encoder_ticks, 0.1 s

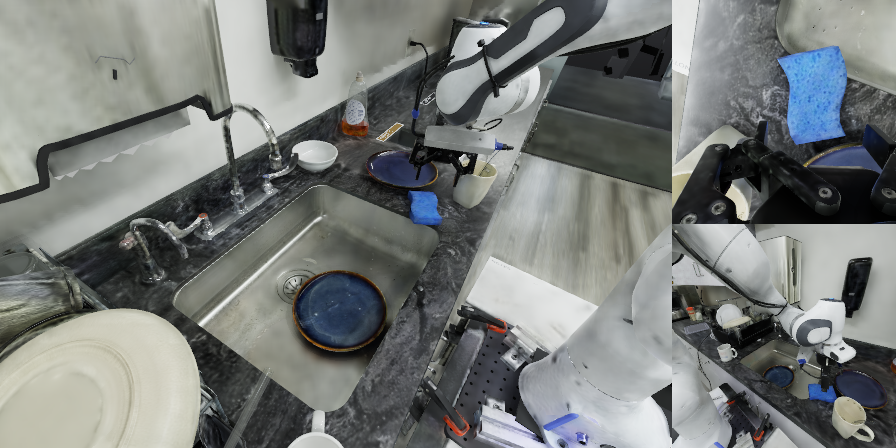R joints -10 -4 -23 -141 -5 141 37, 404 -266 94, 3 -5 -100, 92 38 0, 88. Camera 206 450 533, 43 -63 -65, -80 -60 5
1937,2005,1785,441,1991,3647,2472,88

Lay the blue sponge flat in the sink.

1943,2041,1785,474,2046,3617,2421,87
